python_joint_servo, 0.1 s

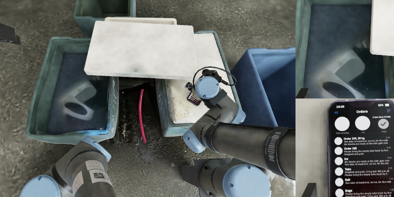R joints -52 -95 -151 -17 66 75, 399 -292 463, 33 -26 -91, -62 -78 0, 87. L joints -46 -52 -110 -86 70 39, 371 348 886, 48 -1 -88, 0 -100 1, 88. Camera 78 6 1193, 38 -4 -92, -5 -100 2
right.servo_j([-0.911, -1.667, -2.644, -0.294, 1.147, 1.302])
right.gripper.move(0.087)
left.servo_j([-0.798, -0.916, -1.926, -1.493, 1.220, 0.684])
left.gripper.move(0.088)

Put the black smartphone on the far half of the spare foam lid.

right.servo_j([-0.933, -1.743, -2.643, -0.210, 1.150, 1.278])
